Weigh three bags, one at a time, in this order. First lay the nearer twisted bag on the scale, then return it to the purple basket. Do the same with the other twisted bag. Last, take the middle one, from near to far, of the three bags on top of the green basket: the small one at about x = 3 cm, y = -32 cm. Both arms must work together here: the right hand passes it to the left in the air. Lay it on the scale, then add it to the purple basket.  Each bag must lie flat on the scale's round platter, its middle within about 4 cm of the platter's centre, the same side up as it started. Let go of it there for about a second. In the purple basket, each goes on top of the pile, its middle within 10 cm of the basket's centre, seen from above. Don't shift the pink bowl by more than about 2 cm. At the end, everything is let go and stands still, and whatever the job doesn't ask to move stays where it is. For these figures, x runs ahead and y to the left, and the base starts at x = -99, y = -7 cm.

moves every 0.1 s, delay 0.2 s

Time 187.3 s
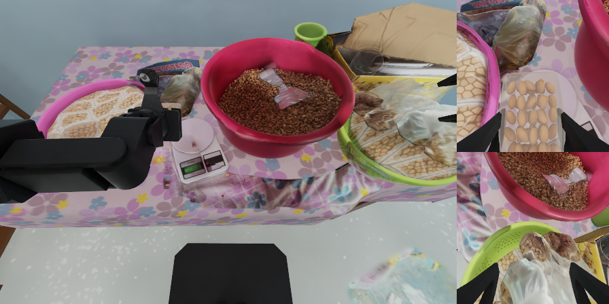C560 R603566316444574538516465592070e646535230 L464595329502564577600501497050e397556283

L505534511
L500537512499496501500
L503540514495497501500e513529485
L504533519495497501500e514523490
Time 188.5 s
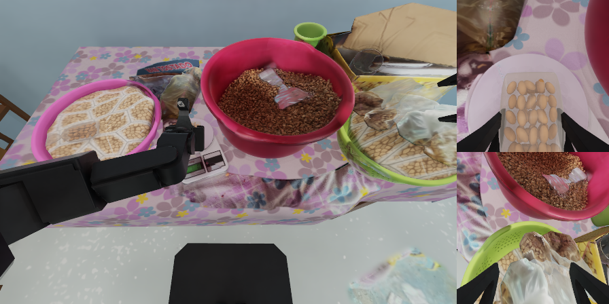C560 R603566317444574538516465592070e646535230 L472623338501572570600500499050e409576278

L500505509499498501500
L500506508497498501500
L502506509
L500504508e505504499
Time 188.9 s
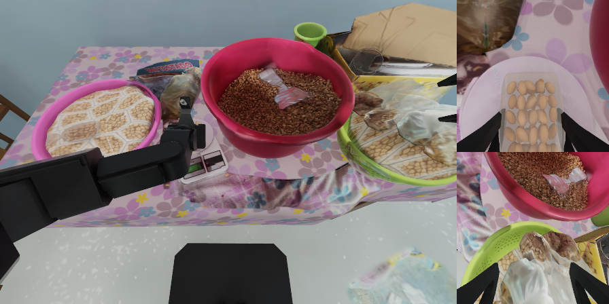C560 R603566317444574538516465592070e646535230 L473625341500573568600501499050e410576279

L499505503e504505497
L499503502
L500506499
L500506499
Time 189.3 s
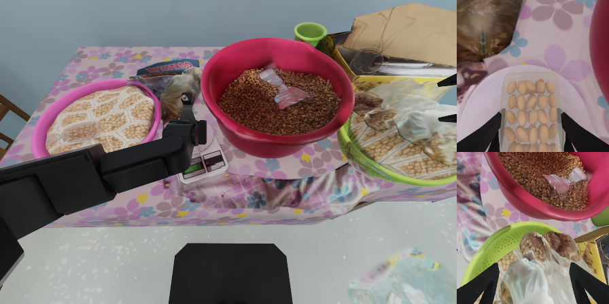C560 R603566317444574538516465592070e646535230 L473624343500573568600501499050e411576280

L499506499
L499504499
hold
hold
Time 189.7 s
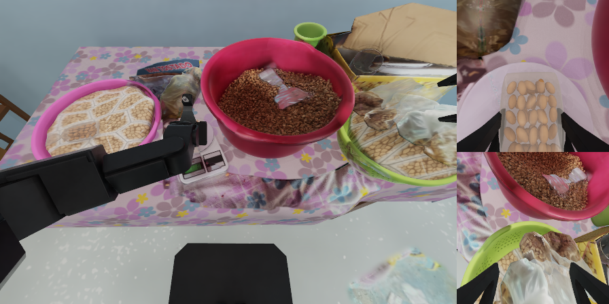C560 R603566317444574538516465592070e646535230 L473626343500574567600501500050e412577280

hold
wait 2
L500499500499500500523
L500499500499500500523
L500498501500500500514
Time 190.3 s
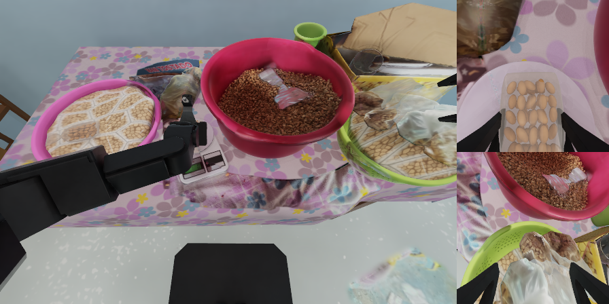C560 R603566317444574538516465592070e646535230 L473626343499574567600501500054e412577280

hold
hold
hold
hold
